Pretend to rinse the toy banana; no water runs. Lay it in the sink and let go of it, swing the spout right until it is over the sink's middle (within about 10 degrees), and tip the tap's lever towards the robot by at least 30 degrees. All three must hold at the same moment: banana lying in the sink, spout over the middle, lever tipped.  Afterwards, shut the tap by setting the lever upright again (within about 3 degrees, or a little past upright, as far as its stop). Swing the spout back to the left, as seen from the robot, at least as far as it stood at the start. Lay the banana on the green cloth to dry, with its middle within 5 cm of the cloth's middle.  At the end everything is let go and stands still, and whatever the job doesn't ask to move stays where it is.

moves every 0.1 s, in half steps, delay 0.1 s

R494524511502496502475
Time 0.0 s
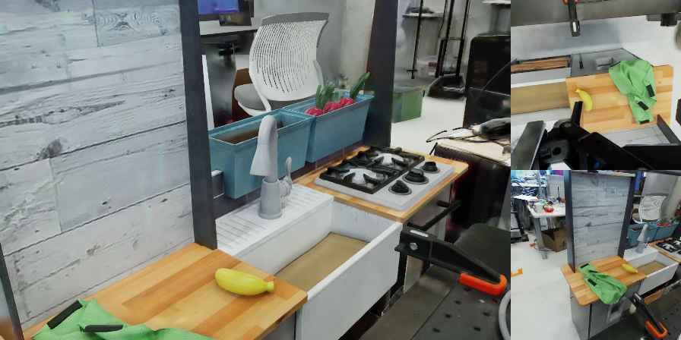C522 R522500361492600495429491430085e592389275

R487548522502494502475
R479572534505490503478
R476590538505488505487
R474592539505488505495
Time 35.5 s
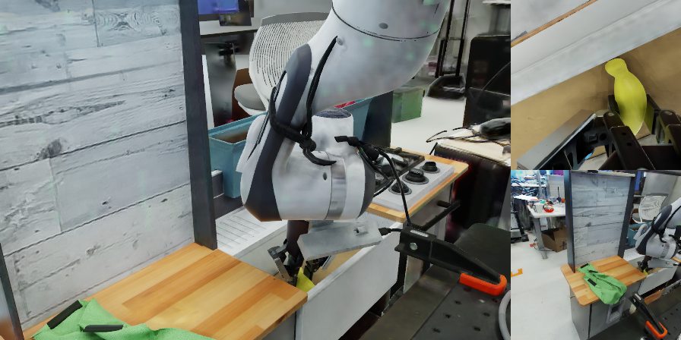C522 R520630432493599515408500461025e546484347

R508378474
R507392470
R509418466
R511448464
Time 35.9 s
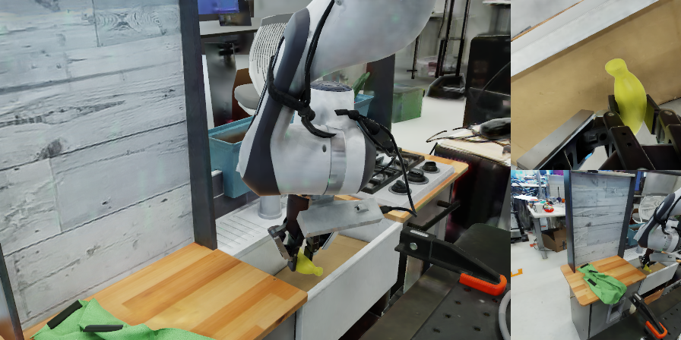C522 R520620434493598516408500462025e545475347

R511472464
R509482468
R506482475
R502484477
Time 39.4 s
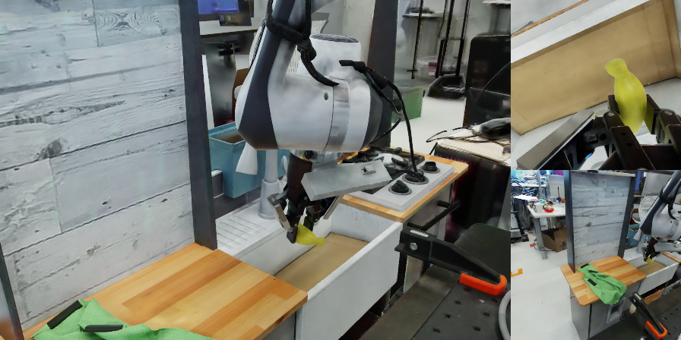C522 R517602428491598516411499455025e545455345

R462434403500480498490
R465456408501480496490
R457468410504478497490
R471474430504482497490
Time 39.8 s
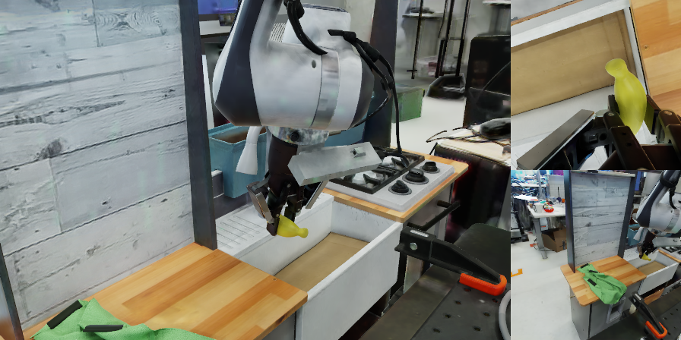C522 R508593417488598515416497446025e543444341

R467472430504482497490
R463470431504480497490
R454466426504476497490
R466468441504482497490
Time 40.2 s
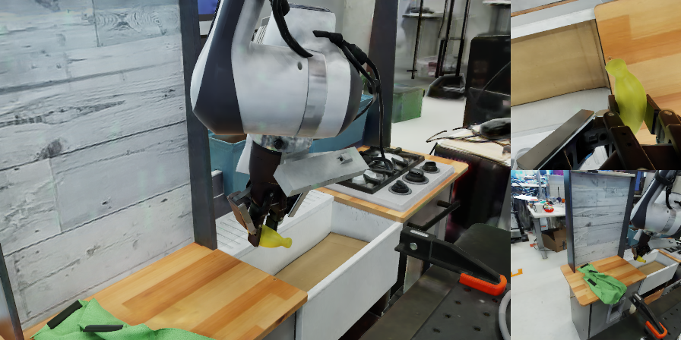C522 R501593408486598514421498439025e541441338

R462468437504482499490
R459468436504480499490
R454468426504478499490
R468472440504482499490
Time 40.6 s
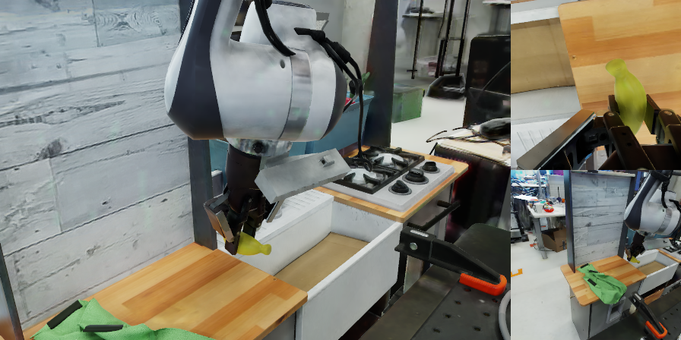C522 R492591400484598513427497432025e538439335

R464470439506482499490
R461470435506480499490
R452470429506476499490
R467472442504482499490
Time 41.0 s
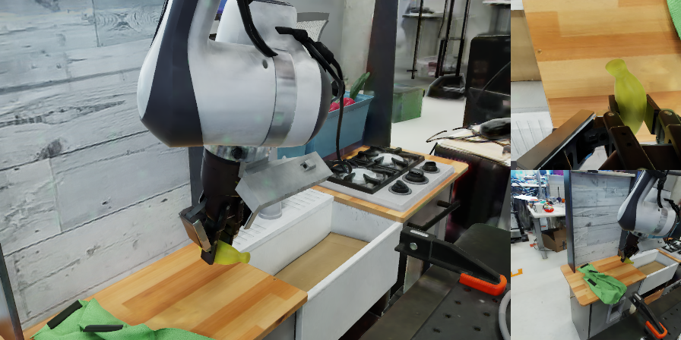C522 R484590392482598513433497426025e536438332

R464470441504482499490
R462470439506480499490
R455468430506478499490
R467472442506482499490
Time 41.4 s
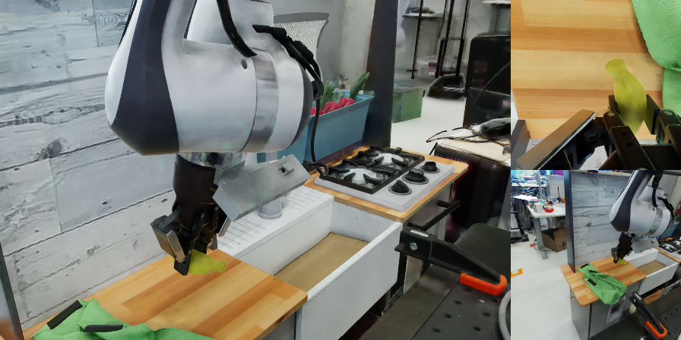C522 R476588384480597512440497420025e533437329

R464472439504482499490
R462472439504480499490
R455470432504478499490
R467472446504482499490
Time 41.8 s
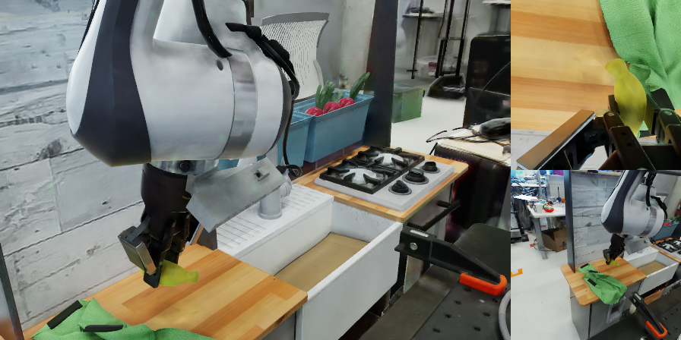C522 R468587376478597511448498415025e530436325

R465476443506482499490
R460482439506480499490
R460486439506480499490
R475514457504484499490
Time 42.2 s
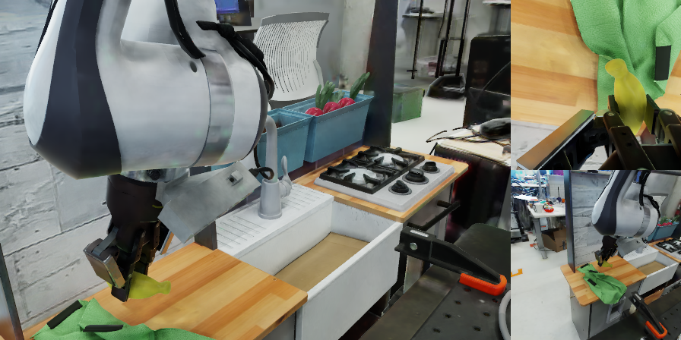C522 R460586367477597509456498410025e527435321

R493540481504490499490
R506558499504494501490
R508568511504496501490
R502570510
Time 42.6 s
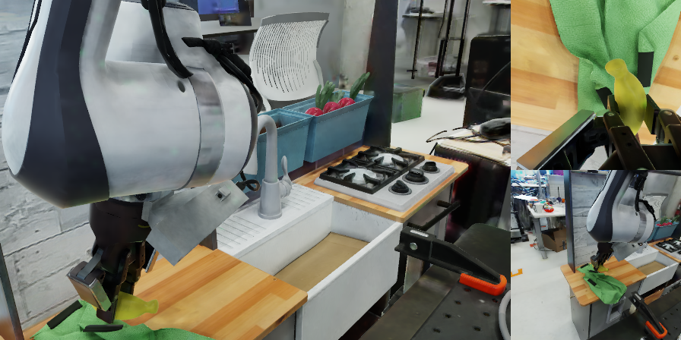C522 R459590363477597508460499408025e525438320

R495566509
R491552507
R489540506
R489526506505498503521
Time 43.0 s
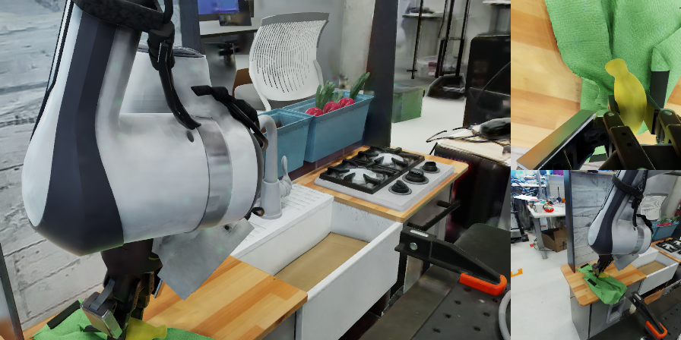C522 R460599363478597508460499408025e524445323

R491514506505498503521
R492506503504498501521
R494502503502498502514
R502474498502498502506
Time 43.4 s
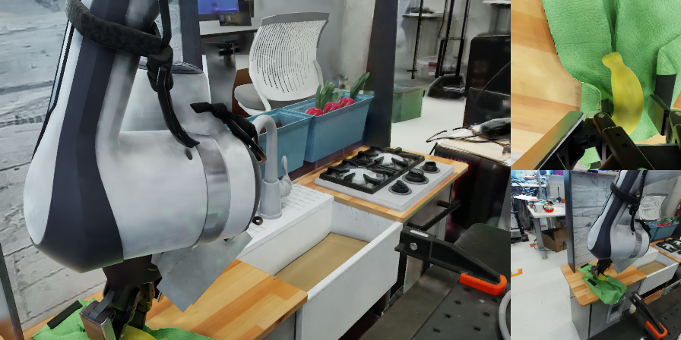C522 R459602364477597509460499408043e523448324

R509448494
R519410491
R532376485
R543358477
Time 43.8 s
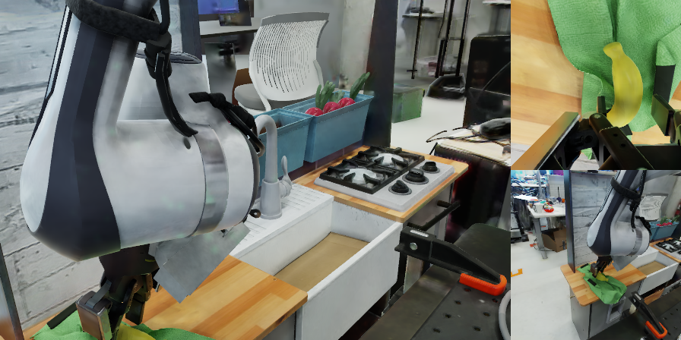C522 R458598365476597510460500408045e524445323

R550352472
R550390468
R544428469
R536462472
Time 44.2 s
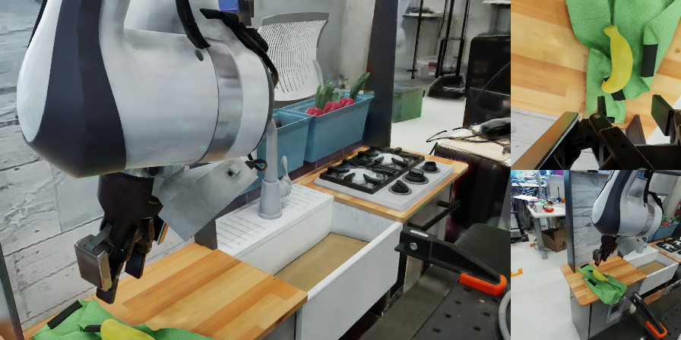C522 R460581364475596511461500408045e529431320

R529482477
R523490480
R516488487
R507486493
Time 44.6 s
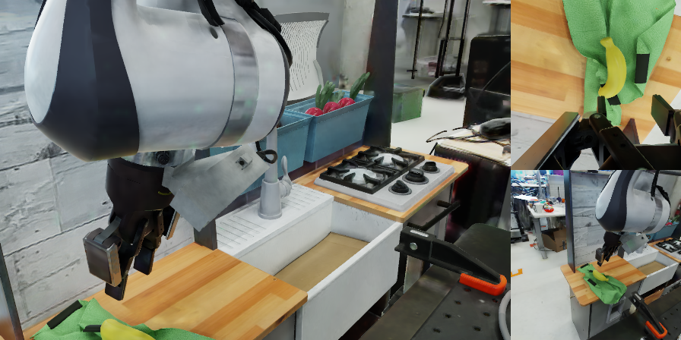C522 R464579362476597510461500408045e531427319

R502488498
R498492500
hold
hold
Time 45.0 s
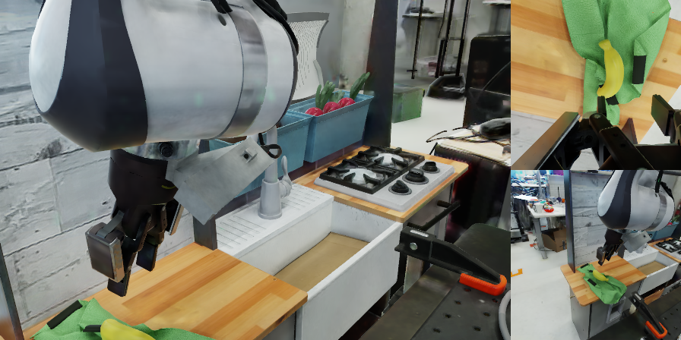C522 R465577361477597510461500408045e532426318

R498504502
R498504502
R498504502
R498504502
R496504503
R496504503
R496504503
R496504503
R496504503
R496504503
R496504503
R496504503
R496504503
R498504502
hold
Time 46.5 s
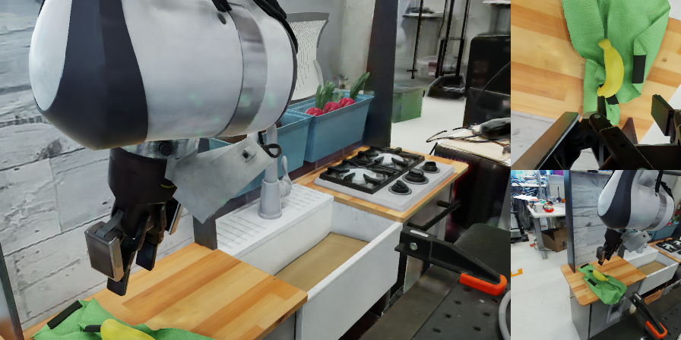C522 R465577361477597510461500408045e532426318

hold
hold
hold
hold
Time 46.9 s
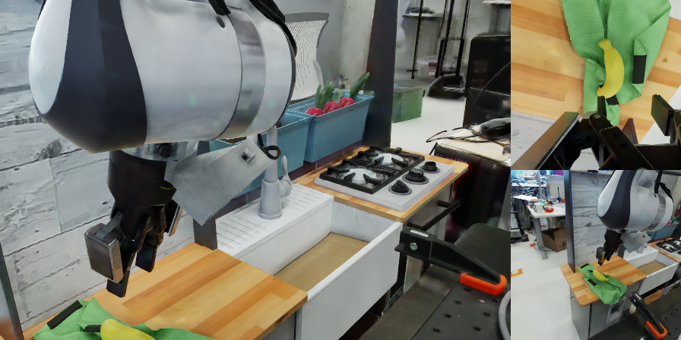C522 R464577361477597509461500408045e532426318

hold
hold
hold
hold
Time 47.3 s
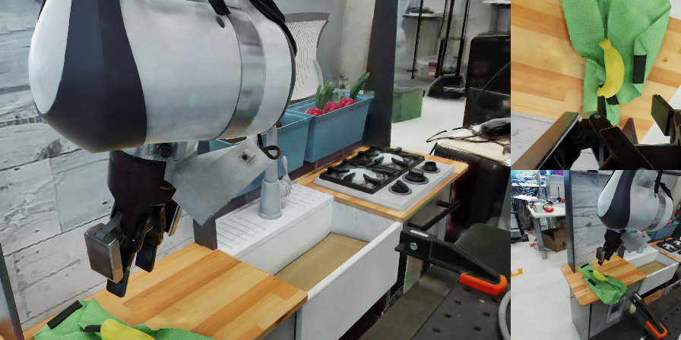C522 R464577361477597509461500408045e532426318

hold
hold
hold
hold
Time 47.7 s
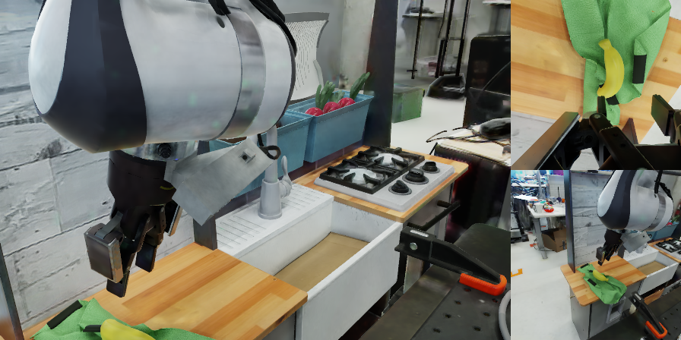C522 R464577361477597509461500408045e532426318

hold
hold
hold
hold
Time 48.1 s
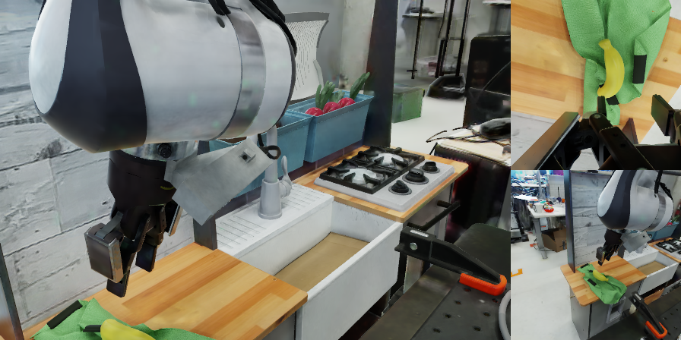C522 R464577361477597509461500408045e532426319

done
